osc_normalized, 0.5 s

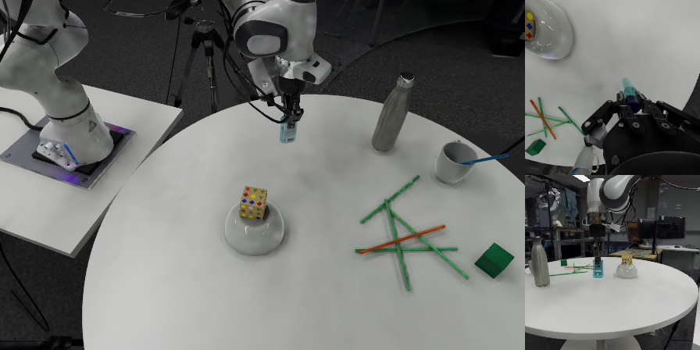R 566 191 138, 0 0 -100, -54 84 0, 30. Camera 753 -544 800, -22 61 -76, 94 34 0

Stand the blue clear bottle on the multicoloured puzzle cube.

[-0.001, -0.440, 0.253, -0.001, -0.006, -0.140, 0.99]
